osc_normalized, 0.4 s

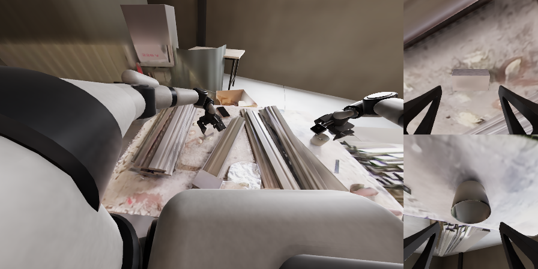R 496 -608 85, 10 -32 -94, 96 27 1, 85. L 560 20 44, 1 1 -100, -58 82 0, 82. Base. Camera 64 61 510, 70 0 -72, 1 -100 0

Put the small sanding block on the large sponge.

[0.000, 0.000, 0.000, 0.000, 0.000, 0.000, -0.91, -0.012, -0.001, -0.167, -0.006, 0.011, -0.031, 0.07, 0.000, 0.000, 0.000]
